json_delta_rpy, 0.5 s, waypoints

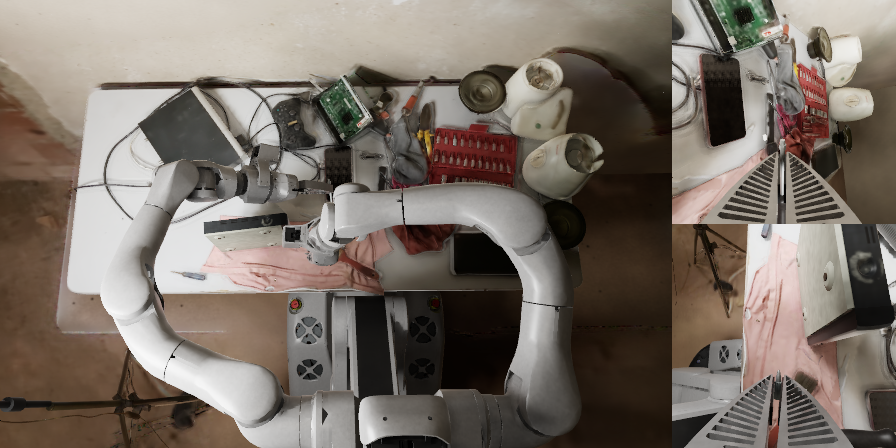R 356 159 145, 2 22 -97, 100 -1 2, 8. L 519 121 155, 14 -80 -59, -9 -60 79, 5. Camera 96 97 1406, 26 0 -97, 0 -100 0

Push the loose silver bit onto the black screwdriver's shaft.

{"right": {"position": {"x": 81.6, "y": -65.3, "z": 71.1}, "rotation": {"roll": 7.9, "pitch": 17.8, "yaw": -27.1}, "grip": 0.00}, "left": {"position": {"x": 0.0, "y": 0.1, "z": -0.1}, "grip": 0.00}}
